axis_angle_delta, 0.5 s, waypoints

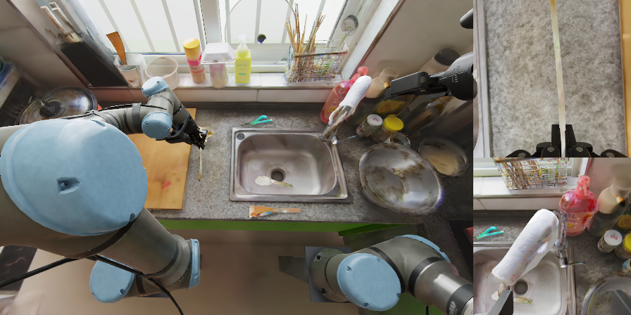R 376 -369 609, 52 1 -85, 0 -100 -1, 88. L 460 169 218, -16 -31 -94, 4 95 -32, 6. Camera 51 -1 941, 44 2 -90, 2 -100 -2

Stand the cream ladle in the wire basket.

left position: 10.5 -9.4 9.0; rotation: 0.37 -0.74 -0.56 22.0; gripper: 0.0
